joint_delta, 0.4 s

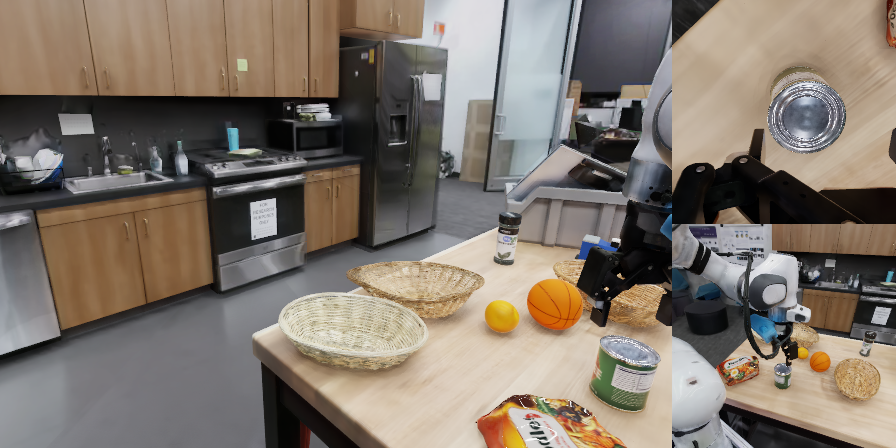R joints -12 -44 0 -166 2 125 11, 298 -56 115, 1 0 -100, 39 92 1, 89. Camera 65 494 398, 85 -43 -31, -45 -89 1

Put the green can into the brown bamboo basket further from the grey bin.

R495582487458489619468500
